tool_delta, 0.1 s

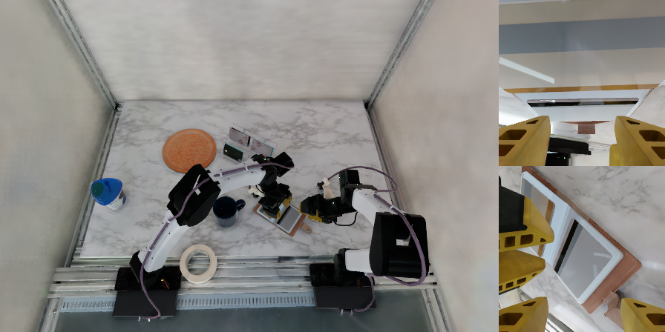R 216 918 363, -66 75 10, 74 66 -9, 48. L 139 940 381, 41 87 -29, 61 -2 79, 43. Camera 970, 2 86 51, 100 -2 0

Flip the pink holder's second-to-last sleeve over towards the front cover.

R500500500500500500501 L506500511501501500499
